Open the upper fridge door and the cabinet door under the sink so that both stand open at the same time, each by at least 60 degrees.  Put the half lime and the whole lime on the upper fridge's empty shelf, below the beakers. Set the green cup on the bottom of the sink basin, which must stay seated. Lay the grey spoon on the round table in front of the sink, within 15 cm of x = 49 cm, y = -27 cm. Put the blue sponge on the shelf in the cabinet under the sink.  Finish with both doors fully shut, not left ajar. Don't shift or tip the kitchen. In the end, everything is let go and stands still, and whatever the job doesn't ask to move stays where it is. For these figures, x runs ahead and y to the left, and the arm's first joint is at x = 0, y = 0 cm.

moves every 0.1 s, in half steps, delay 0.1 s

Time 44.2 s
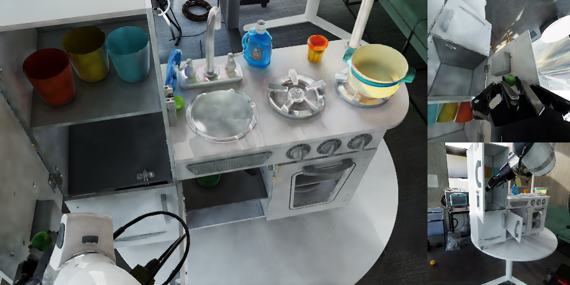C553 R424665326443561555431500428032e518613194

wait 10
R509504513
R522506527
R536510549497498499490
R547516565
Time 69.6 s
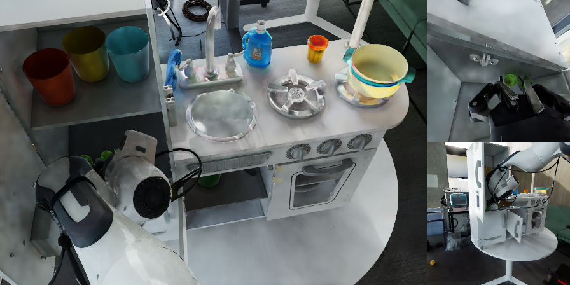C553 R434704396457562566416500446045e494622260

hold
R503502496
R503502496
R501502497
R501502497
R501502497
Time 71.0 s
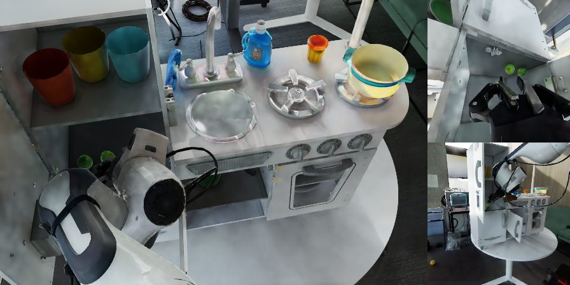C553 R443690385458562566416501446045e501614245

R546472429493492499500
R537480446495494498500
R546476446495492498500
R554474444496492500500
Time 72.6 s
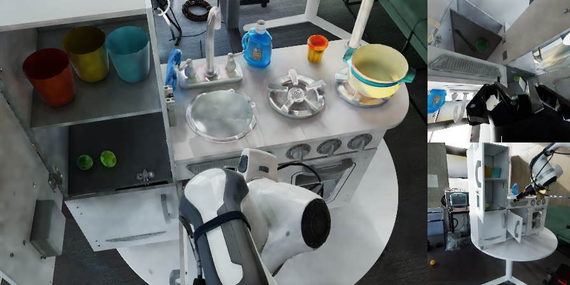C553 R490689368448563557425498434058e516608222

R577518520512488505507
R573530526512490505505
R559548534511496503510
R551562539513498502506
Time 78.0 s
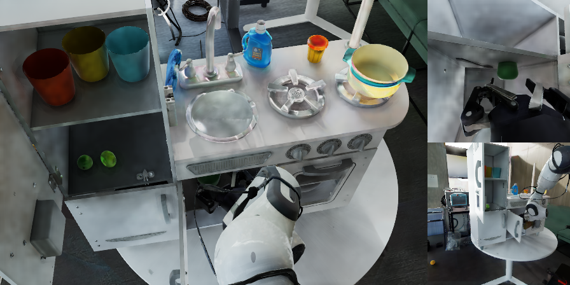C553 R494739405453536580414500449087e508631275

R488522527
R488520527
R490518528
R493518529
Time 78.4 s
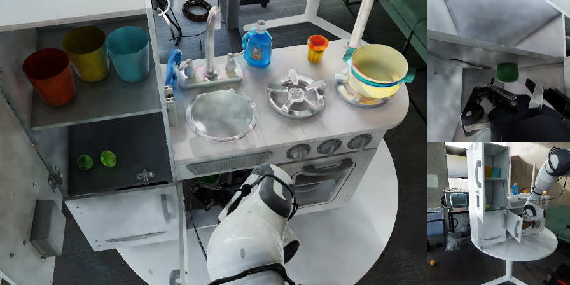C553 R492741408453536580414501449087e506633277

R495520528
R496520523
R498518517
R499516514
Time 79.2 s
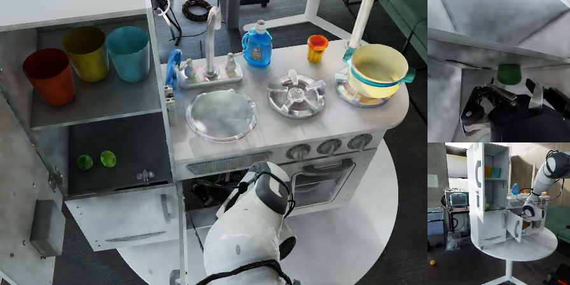C553 R491743410453536580414500449087e505636280

R499510507
R497504504
hold
R500496500
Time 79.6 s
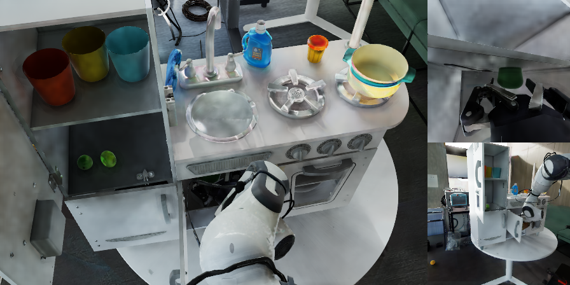C553 R491744411453537580414500449087e504637280

R502494499
R501496497
hold
hold
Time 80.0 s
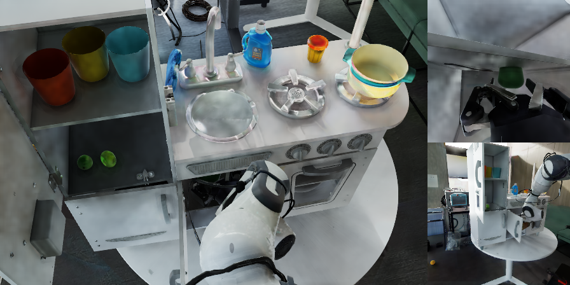C553 R491744411452536580414500449087e504637281

hold
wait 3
R500500496500500500460
R500500496500500500460
R500500496500500500460
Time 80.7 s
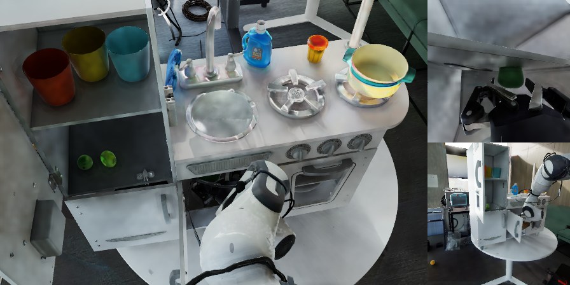C553 R491744411452536580414500449073e504637281

R501498497500500500460
R501498497500500500460
R501498497500500500460
R501498497500500500460
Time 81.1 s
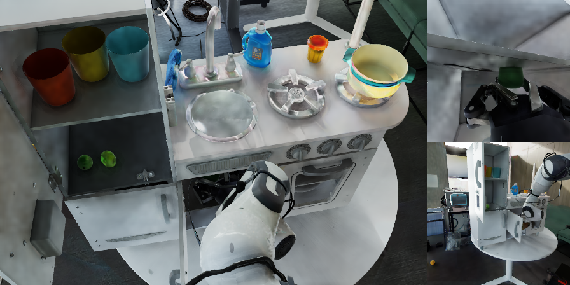C553 R491744411452536580414500449067e504637280

hold
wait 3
R504482477
R508468457
R517460436499496498490
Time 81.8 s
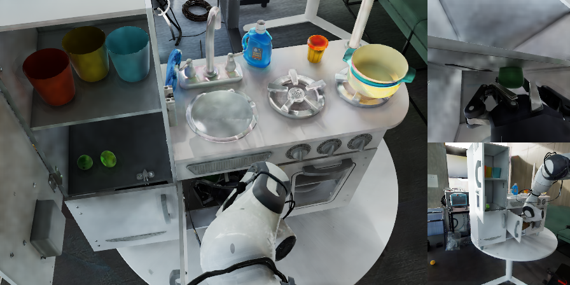C553 R492743409453537580414499449067e505635279

R525456420498494496490
R531458410496490493490
R534460404496488493490
R533462402496488493490
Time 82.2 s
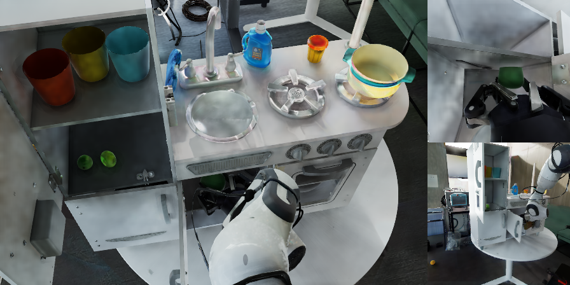C553 R496739399452539578415499448067e507628271

R532464403494488494490
R530462404494488494490
R531460406493488495490
R529446411493488495490
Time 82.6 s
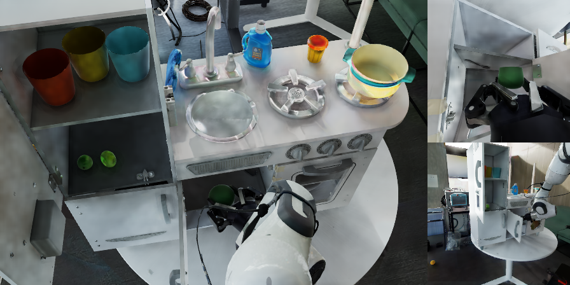C553 R501735385449543575417501444067e511620261

R529432416491488496490
R525404434493490495490
R525382450493490495490
R520364471492492493490
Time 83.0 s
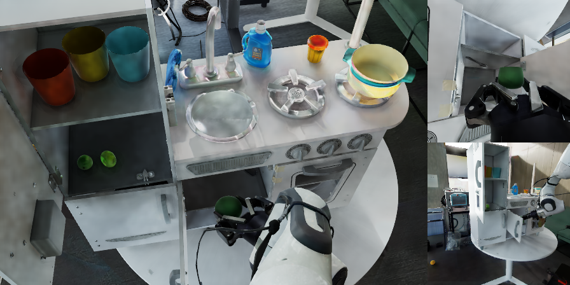C553 R504725374445546569422499438067e514614249

R519356485493494492490
R518354495493498492490
R516358500493498492490
R516360505493498492490
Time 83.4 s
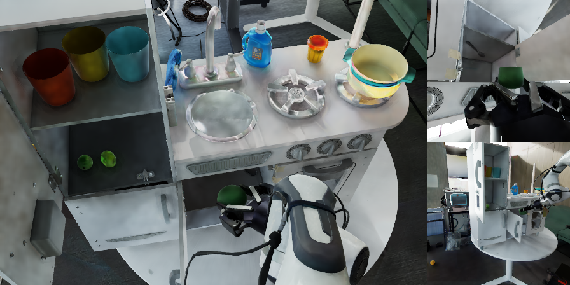C553 R505702371442550564425499433067e517610233

R517360511493498492490
R518360520494500489490
R517360527495500491490
R511372546493502492490
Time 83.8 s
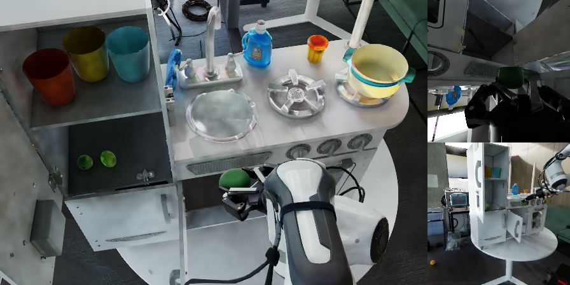C553 R506683371442553562427500432067e518609224

R506386565493502492490
R499418587492506493490
R495444603492506493490
R493476617492508493490
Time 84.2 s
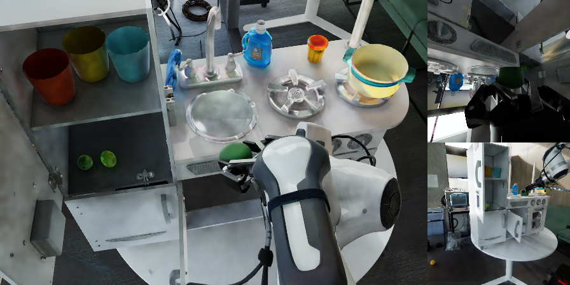C553 R505670377444555562426500433067e517609225

R494496626492510493490
R495508633492512493490
R494510635493512492490
R493506638495514491490
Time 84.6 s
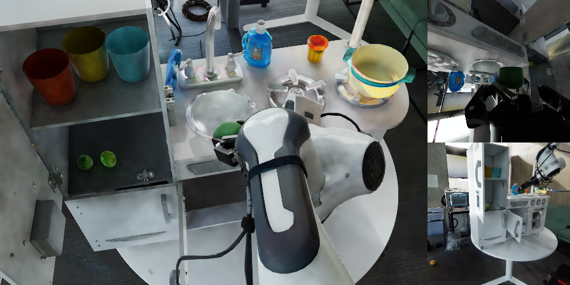C553 R502670389445557561424498435067e515610236

R493504638497514490490
R490510637496514489490
R490518636494514489490
R493542617492512486490
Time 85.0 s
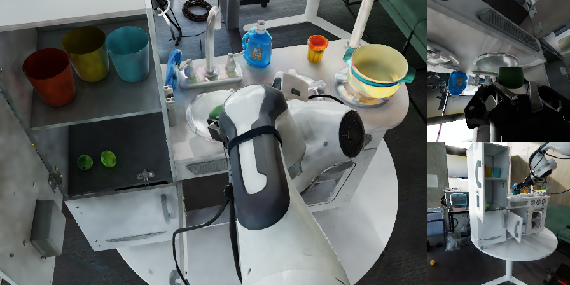C553 R500672402449561561422497438067e513614248

R495556600490510485490
R500550580492510486490
R503546564495508487490
R504538553496508489490
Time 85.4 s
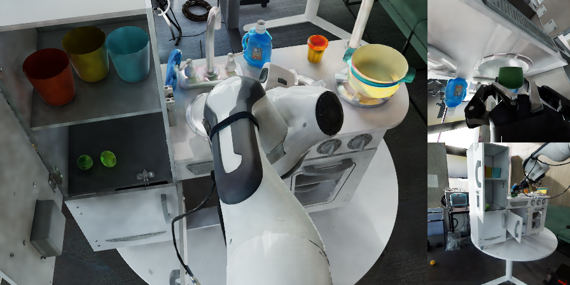C553 R499681410453566558421497439067e511618257

R504532545497506490490
R505528543499506489490
R506522540500506491490
R505518538500506491490e498518530
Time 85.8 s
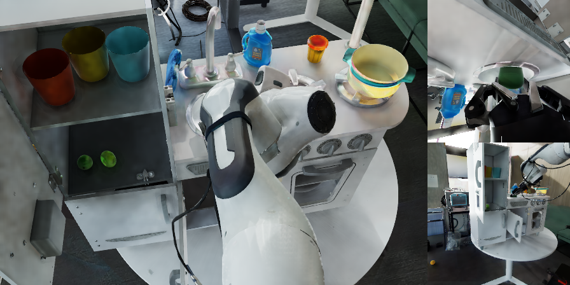C553 R499686411454568557420497440067e510619260

R504516537502506492490
R504516537503506494490
R505518534503506494490
R507518533502504495490
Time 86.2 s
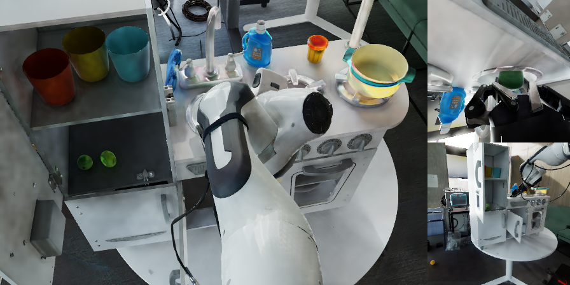C553 R498689412455569557420497440067e510620261

R507514530503504494490
R507508530503504494490
R506502531504504495490
R505500529504504495490
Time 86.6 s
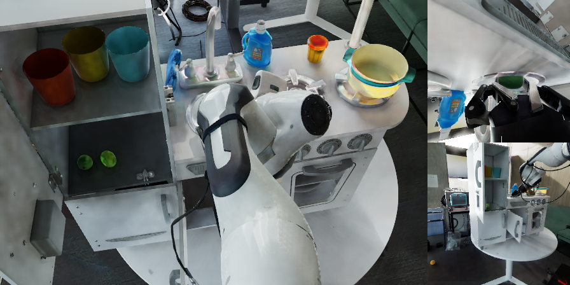C553 R499690412456570556420497440067e510621262

R505500529504504495490
R505500529504504495490
R504500528504502495490
R503502521
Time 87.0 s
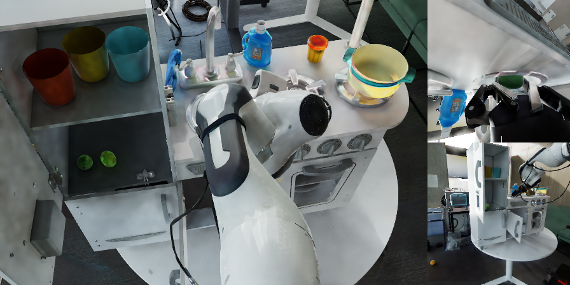C553 R499690414457569558419499441067e510621263

R503502514
R504500507
hold
hold
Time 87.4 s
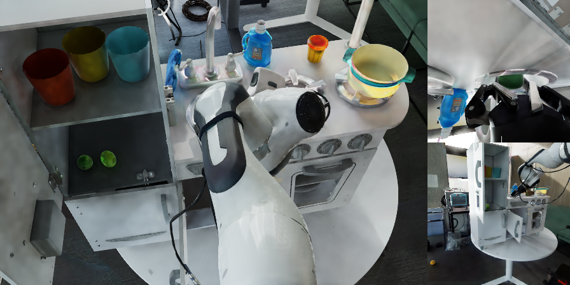C553 R499690417458569559419501441067e510622265

R498498496
R497500495
R497500495
R499500494
R499500494
R499500494
R499500494
R499500494
R499500494498500501514
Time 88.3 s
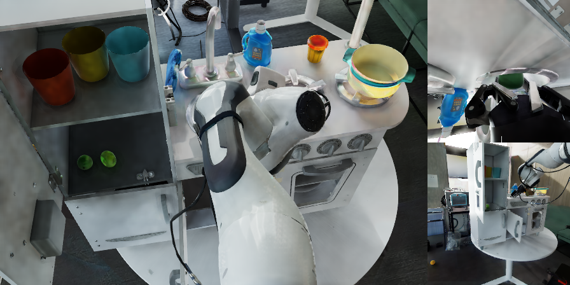C553 R499690417458569559419500441067e510622265

R499500494498500501514
R500500496498500501514
R500500496500500500508
R500500496
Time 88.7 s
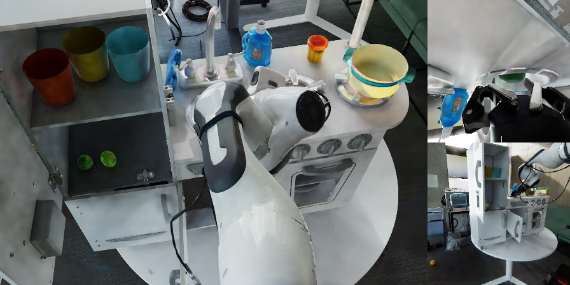C553 R499690417458569559419500442081e510622265

R500500496
R500500496
R500498496
hold
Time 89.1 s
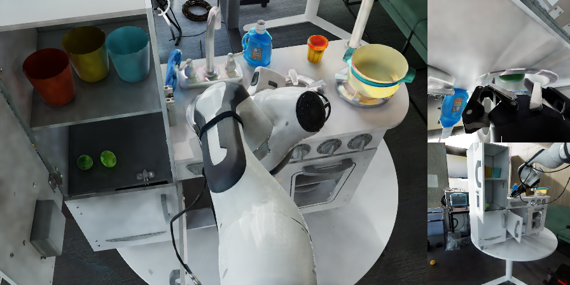C553 R499690416458569559419500442081e510622265

hold
hold
R500474488
R502448478
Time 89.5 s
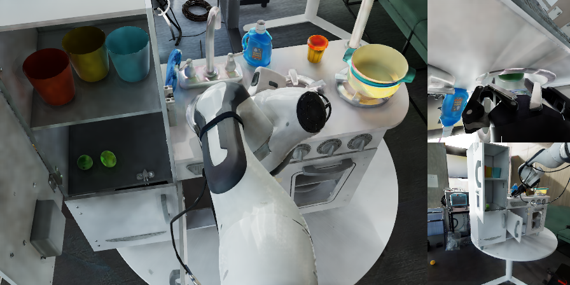C553 R499690416458569559419500442081e510621263

R506424460
R508410443501500502500
R513428423503500505500
R517452409504500507500
